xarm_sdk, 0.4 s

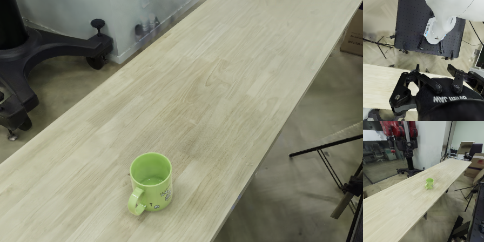R 225 -62 444, -28 4 -96, -16 98 9, 84. Camera 276 338 673, 36 -60 -72, -85 -52 0
arm.set_servo_cartesian([224.7, -62.2, 444.0, 174.8, -15.4, -169.4])
arm.set_gripper_position(850)

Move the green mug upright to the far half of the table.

arm.set_servo_cartesian([282.8, -58.5, 395.7, 175.7, -12.9, -171.1])
arm.set_gripper_position(704)
